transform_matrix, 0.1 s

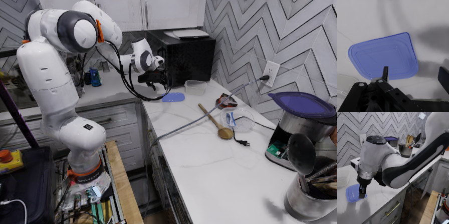R 491 335 86, 36 7 -93, -72 66 -22, 74. Camera 112 -558 582, 36 74 -57, 90 -44 -1
matrix: -0.593 -0.722 0.357 0.491 -0.752 0.655 0.075 0.335 -0.288 -0.224 -0.931 0.086; gripper: 0.074

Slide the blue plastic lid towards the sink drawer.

matrix: -0.522 -0.802 0.290 0.518 -0.800 0.578 0.161 0.365 -0.297 -0.148 -0.944 0.087; gripper: 0.080
